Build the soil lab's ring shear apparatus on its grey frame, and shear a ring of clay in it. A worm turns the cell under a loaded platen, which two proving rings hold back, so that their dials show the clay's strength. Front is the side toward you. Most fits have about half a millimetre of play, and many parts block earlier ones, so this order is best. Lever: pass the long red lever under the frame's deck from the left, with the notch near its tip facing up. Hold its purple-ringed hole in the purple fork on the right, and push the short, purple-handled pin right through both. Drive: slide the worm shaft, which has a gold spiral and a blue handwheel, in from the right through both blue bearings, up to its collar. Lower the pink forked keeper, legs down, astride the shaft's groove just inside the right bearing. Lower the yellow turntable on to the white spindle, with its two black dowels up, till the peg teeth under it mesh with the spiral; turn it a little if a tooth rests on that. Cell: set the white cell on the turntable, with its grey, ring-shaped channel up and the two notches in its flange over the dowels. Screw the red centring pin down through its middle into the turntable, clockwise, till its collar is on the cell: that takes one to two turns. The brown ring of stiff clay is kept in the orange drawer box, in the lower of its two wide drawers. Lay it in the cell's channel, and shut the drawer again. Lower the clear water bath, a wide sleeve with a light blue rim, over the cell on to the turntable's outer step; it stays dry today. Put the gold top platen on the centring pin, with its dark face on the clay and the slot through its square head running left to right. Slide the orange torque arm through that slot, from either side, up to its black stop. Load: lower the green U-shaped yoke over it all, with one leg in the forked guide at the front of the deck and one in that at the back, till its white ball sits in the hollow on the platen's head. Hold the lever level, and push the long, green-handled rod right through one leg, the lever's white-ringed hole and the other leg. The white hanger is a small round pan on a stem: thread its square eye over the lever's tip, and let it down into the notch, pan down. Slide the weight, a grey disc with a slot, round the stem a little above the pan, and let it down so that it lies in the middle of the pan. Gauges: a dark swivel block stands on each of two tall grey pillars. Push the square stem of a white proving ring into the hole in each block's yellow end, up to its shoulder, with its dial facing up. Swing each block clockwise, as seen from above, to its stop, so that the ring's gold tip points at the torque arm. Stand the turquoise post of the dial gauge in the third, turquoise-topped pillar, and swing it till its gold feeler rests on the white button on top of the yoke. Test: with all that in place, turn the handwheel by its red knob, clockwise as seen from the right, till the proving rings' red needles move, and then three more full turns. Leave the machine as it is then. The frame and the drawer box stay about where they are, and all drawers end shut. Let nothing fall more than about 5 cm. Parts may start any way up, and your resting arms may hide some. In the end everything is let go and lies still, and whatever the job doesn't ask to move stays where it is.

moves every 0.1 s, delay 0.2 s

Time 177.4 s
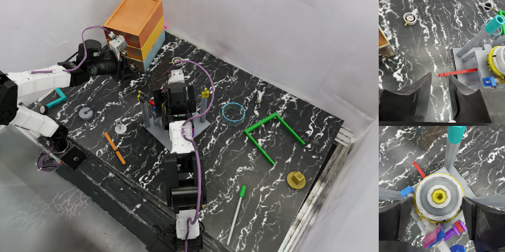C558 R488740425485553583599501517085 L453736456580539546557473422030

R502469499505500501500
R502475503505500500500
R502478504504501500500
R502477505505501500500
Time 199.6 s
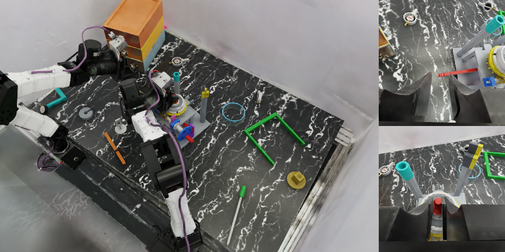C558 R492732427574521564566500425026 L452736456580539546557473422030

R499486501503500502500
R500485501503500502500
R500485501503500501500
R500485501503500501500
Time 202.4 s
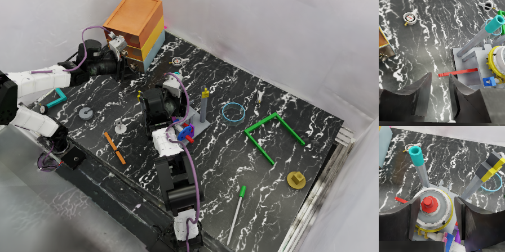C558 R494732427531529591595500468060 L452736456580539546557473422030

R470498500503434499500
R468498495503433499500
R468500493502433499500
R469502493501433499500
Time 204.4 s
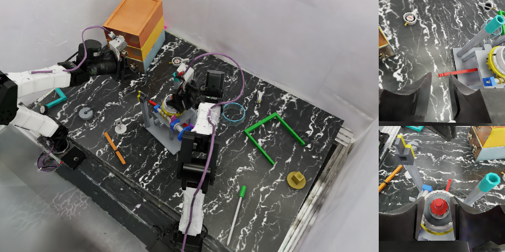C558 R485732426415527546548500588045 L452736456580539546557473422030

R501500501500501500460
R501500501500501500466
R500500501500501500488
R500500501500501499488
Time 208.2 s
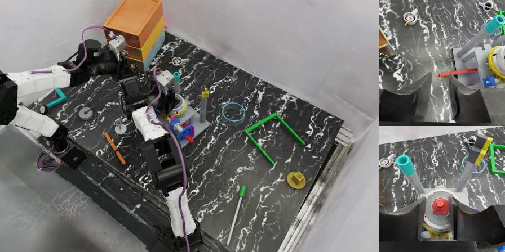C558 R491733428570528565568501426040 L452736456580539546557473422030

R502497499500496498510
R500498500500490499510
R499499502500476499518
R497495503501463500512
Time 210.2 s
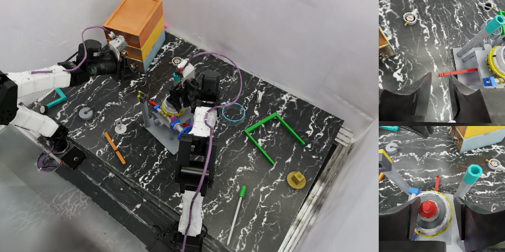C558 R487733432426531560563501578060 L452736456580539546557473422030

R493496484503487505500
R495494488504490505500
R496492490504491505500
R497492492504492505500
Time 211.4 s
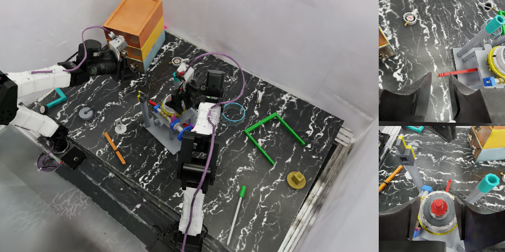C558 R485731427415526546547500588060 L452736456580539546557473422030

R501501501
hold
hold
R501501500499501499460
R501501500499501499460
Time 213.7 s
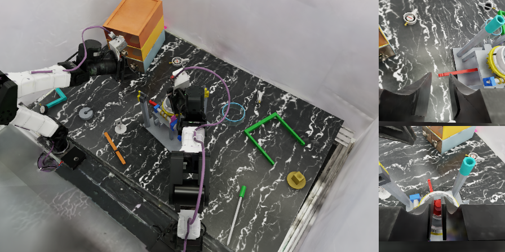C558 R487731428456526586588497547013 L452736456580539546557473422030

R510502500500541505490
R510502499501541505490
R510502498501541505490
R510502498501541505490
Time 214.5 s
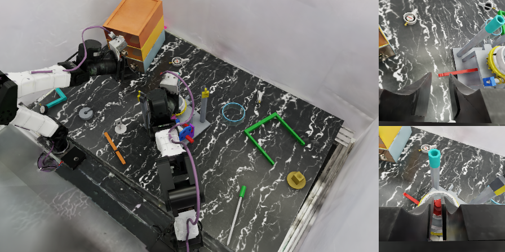C558 R490731429524527593597497476013 L452736456580539546557473422030

R507503495502539504490
R506503494503536503490
R505504494503529503490
R504504494504523503490
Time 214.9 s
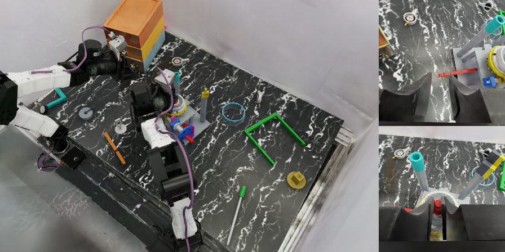C558 R491731429556527578582496443013 L452736456580539546557473422030

R503504495504515503490
R501503496504509503490
R500504496503505502529
R499503498503504501529
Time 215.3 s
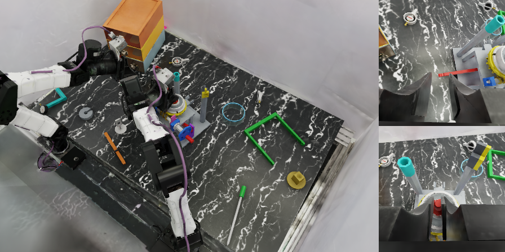C558 R492731428570528566569498428013 L452736456580539546557473422030

R498503498502503500526
R498501499503502500500
R499497500503502500500
R500494500504502500500
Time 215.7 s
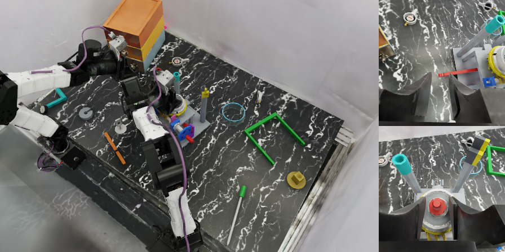C558 R492734427571529564568498426041 L452736456580539546557473422030

R499494500503501500500
R498494501502495500510
R497494502502489500510
R496495503502476500518
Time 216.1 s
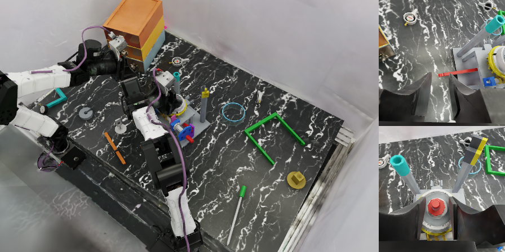C558 R493733427572527564566499425042 L452736456580539546557473422030

R495491504501463500511
R490487508502451501508
R490486512502444500500
R486483516504439500500
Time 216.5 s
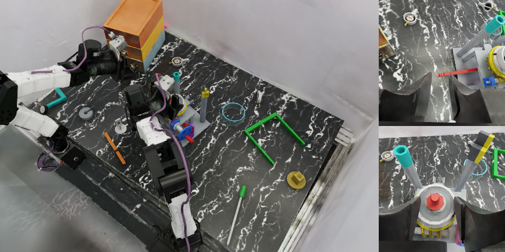C558 R492735425560528575578498437060 L452736456580539546557473422030

R482482513505436498500
R480482509506435498500
R478483505507434497500
R476483500507433497500
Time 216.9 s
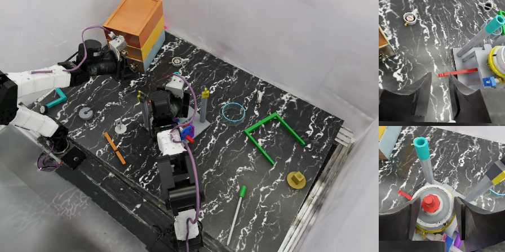C558 R493736428518531593598502480060 L452736456580539546557473422030

R475485495507432497500
R474487492507432497500
R474490491507432498500
R477491487506438499500
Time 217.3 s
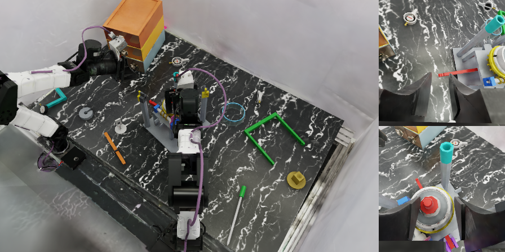C558 R492735430469530590595504532060 L452736456580539546557473422030

R480492483506444500500
R484493481506457500500
R488493481505466502500
R491494481504476503485
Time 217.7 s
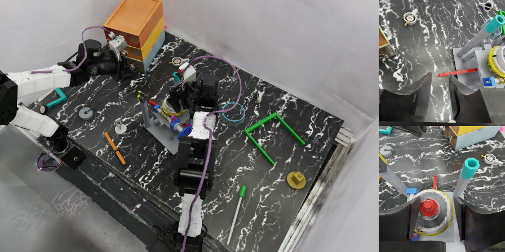C558 R488734431430530565568502573060 L452736456580539546557473422030

R493493484504483504485
R495494486503488504489
R498494490504491504500
R498493492504492504500
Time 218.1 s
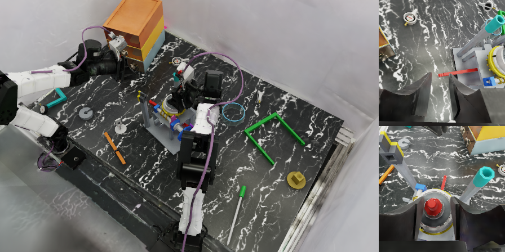C558 R486734429420531551554501584046 L452736456580539546557473422030

R498492493504493504500
R498493493503493504500
R496494494502494504500
R495495495501495503500
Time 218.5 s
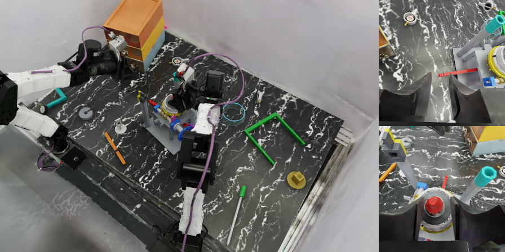C558 R487734428419530550552500585046 L452736456580539546557473422030

R496496497501497502500
R497497499
R499498500500500501460
R500499501500500500460
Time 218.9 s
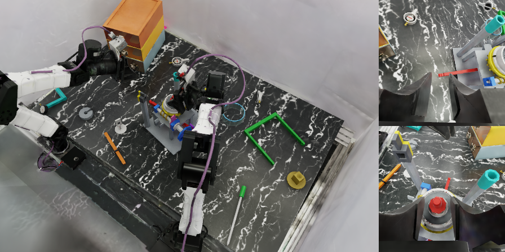C558 R486733427416527547548500588046 L452736456580539546557473422030

R500499501500500500466
R500501500499501500488
R500500501499501500488
R500500501499501500488
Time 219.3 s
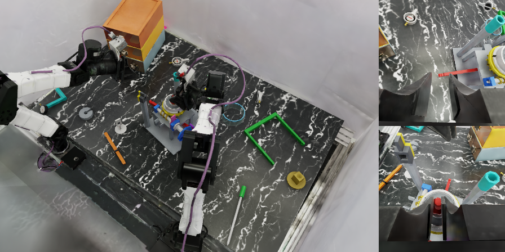C558 R486732427415526546547500588014 L452736456580539546557473422030

R500500501500506500490
R501500502500512500490
R501500503500522500490
R503500503500530499490
R505499505499537499490
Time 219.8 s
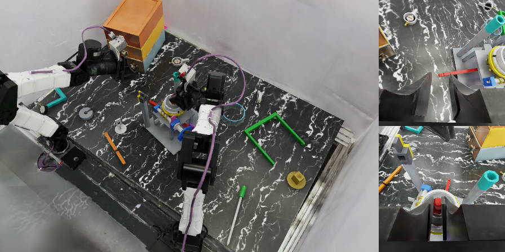C558 R486732427416525549551500586014 L452736456580539546557473422030

R506499506498540501490
R507499506498542502490
R508499506499542503490
R509499505500543503490
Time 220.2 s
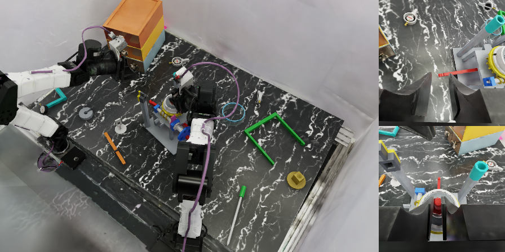C558 R486732427434526571573498568014 L452736456580539546557473422030

R509499504500543503490
R510499503501543502490
R510499502501542502490
R510499500502542502490
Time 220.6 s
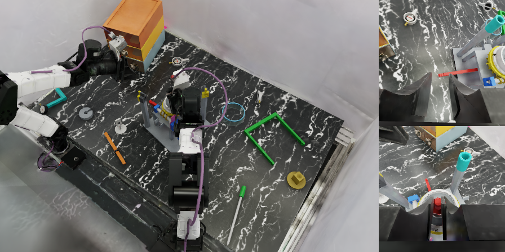C558 R487732429463528589592499538014 L452736456580539546557473422030

R511499499503542503490
R511500498503543503490
R511500498503543504490
R510500498503533503490
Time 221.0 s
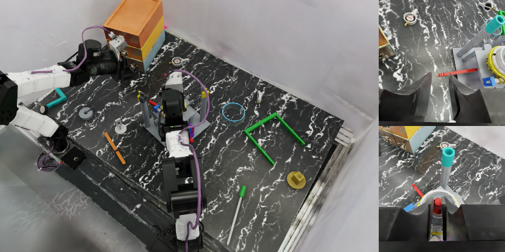C558 R488732429497528596600498504014 L452736456580539546557473422030

R508500498502522503490
R506500498502512503490
R504500498502508502490
R503499499502506501490
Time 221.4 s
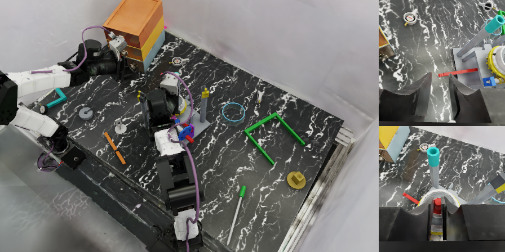C558 R490732429522527594597499478014 L452736456580539546557473422030

R502499499501505500490
R502499499501504500490
R502499499
hold
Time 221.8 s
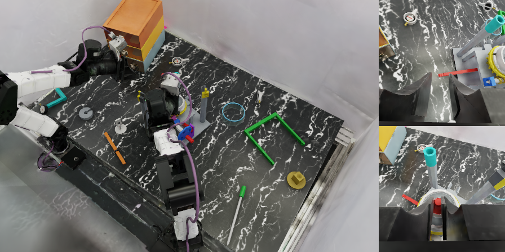C558 R490732429525527593596500474014 L452736456580539546557473422030

hold
R502500499500511500490
R504500499500521500490
R505500498500530500490
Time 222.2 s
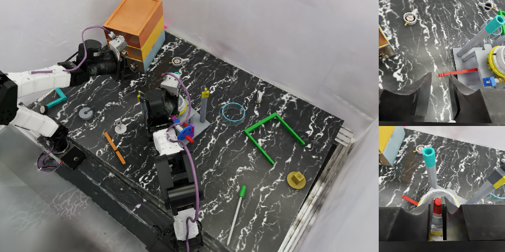C558 R490732428527526593596501472014 L452736456580539546557473422030

R506501497500534501490
R507501496501534502490
R507501495501532503490
R506501495502525503490
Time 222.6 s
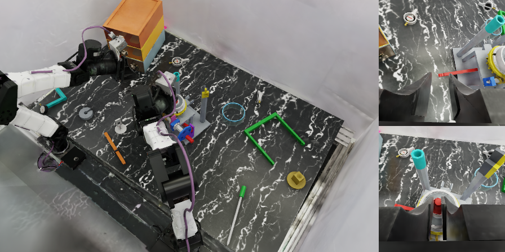C558 R491733428552526581585497447014 L452736456580539546557473422030

R505501496502519504490
R504501496503512504490
R503501497502507503490
R502501498502503503528
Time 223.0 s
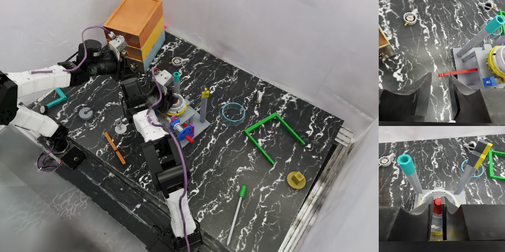C558 R492733428570526567569497428014 L452736456580539546557473422030

R502501498501502501528
R502501499500501501525
R502501498
R502501498
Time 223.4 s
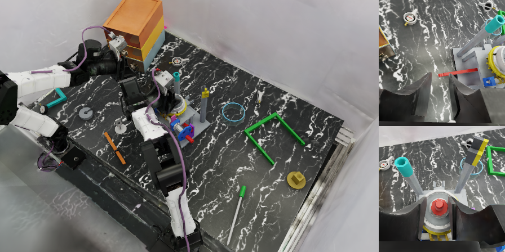C558 R492733428572526565567501425039 L452736456580539546557473422030

R502501499
R502500499
R501499500499495499510
R500498501499489499510
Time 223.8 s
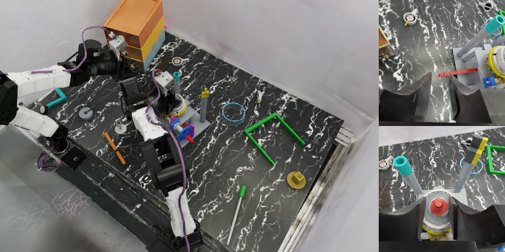C558 R492733427572527564566501425040 L452736456580539546557473422030

R498498502500476499518
R495495502501463500511
R494486505503452501509
R493487507502445498507
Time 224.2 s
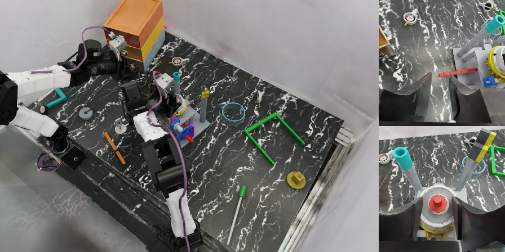C558 R491735427566527570573500432052 L452736456580539546557473422030

R491488507502442495506
R489489508503439495500
R479487507506436496500
R475487502506434497500
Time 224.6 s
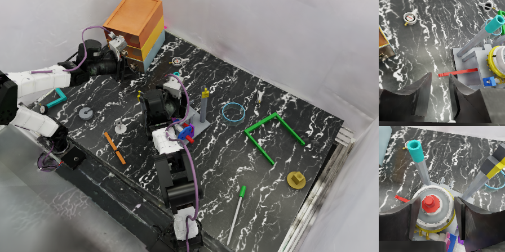C558 R493735427530531590595502468060 L452736456580539546557473422030

R473487496507433497500
R474487492507433497500
R475488491508433497500
R475490491507434498500
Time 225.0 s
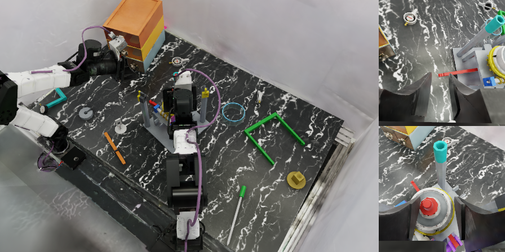C558 R492735430480531593598504520060 L452736456580539546557473422030

R477492488507440499500
R481493484507446499500
R485494482507458500500
R488494482506467501500
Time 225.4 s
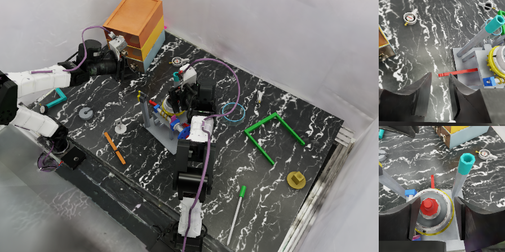C558 R489734431436530570575504567060 L452736456580539546557473422030

R491495482505478502500
R493495485504485503500
R494496487503489503500
R495495490503492503500
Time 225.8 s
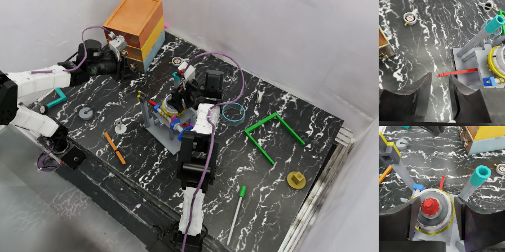C558 R487734430420530552555501583060 L452736456580539546557473422030

R497494492504493503500
R497493493504493503500
R497493494504494503500
R498495495503495503500
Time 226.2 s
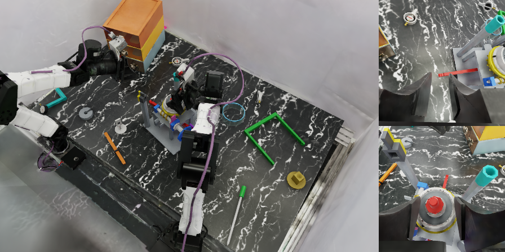C558 R486734428418530549552501585060 L452736456580539546557473422030

R497496497502497502500
R498497498
hold
hold
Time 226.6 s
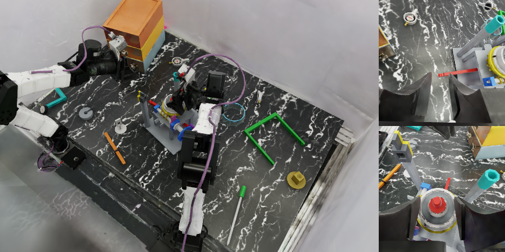C558 R486733427416527546548500588060 L452736456580539546557473422030

hold
hold
R500500501500501500460
R500500500500501500460
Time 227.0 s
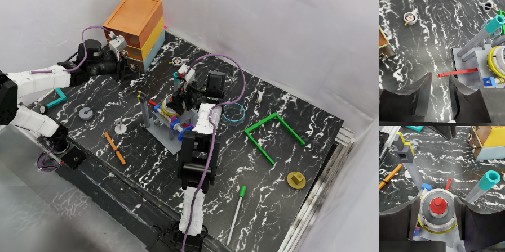C558 R486733427415526546548500588060 L452736456580539546557473422030

R500501500499501500460
R500502499499501500478
R500502499498501500482
R500502499498501500488
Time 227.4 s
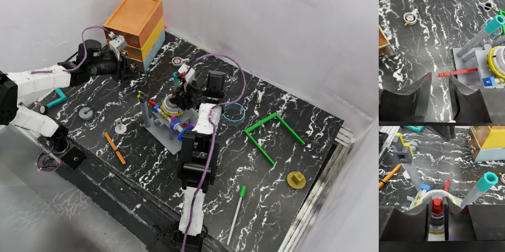C558 R486732427415526546547499588017 L452736456580539546557473422030

R501502499499501499488
R501502500499501499488
R501501500499506500490
R500501501499512500490
R501501502499522500490
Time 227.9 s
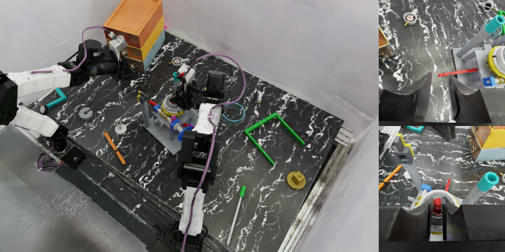C558 R486732427415525546548499588014 L452736456580539546557473422030

R502500505498529500490
R505500506497535501490
R507500507496538503490
R507500507496540504490
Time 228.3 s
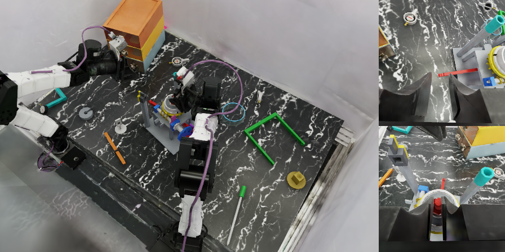C558 R486732427425525561562496579014 L452736456580539546557473422030

R508500507497540504490
R508500506497541504490
R509500506498541504490
R509500505498541504490
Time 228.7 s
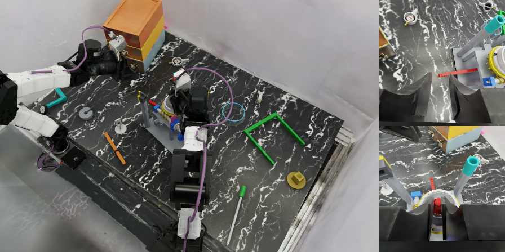C558 R487732428450525583585496553014 L452736456580539546557473422030

R509500503499540504490
R510500502500540504490
R510500501500540504490
R510500500501541504490
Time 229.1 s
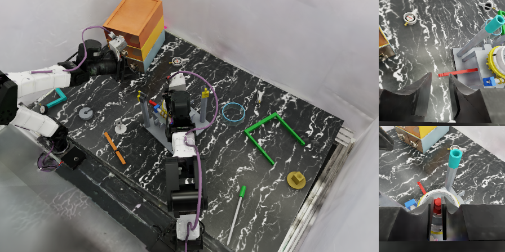C558 R488732428482526595598498519014 L452736456580539546557473422030

R510501500501541503490
R509501501500541503490
R509501501499541502490
R509502499499541502490
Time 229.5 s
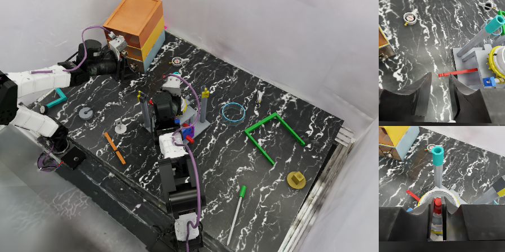C558 R489732428515525596599500484014 L452736456580539546557473422030

R508502498500540502490
R507502497500538501490
R507502497501536501490
R506502497501530501490
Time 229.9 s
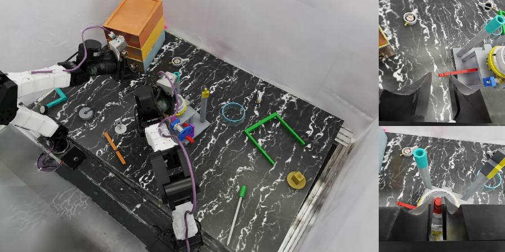C558 R491732428548527583587499450014 L452736456580539546557473422030

R505502497502523501490
R504502497503515501490
R503502498502510500490
R502501499501506499528
